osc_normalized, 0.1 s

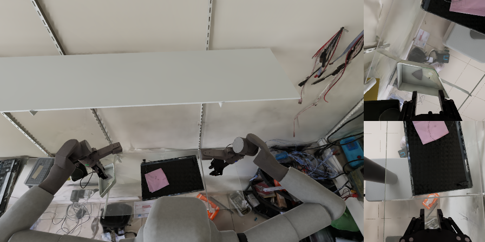R 343 -181 134, 1 43 -90, 100 -3 0, 25. L 374 361 115, 5 -9 -100, -88 -47 0, 44. Camera -56 -5 1047, 62 -4 -78, -6 -100 0

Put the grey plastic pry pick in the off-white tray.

[0.000, 0.000, 0.000, 0.000, 0.000, 0.000, 0.27, 0.001, 0.000, -0.006, 0.000, 0.004, -0.001, -0.26]
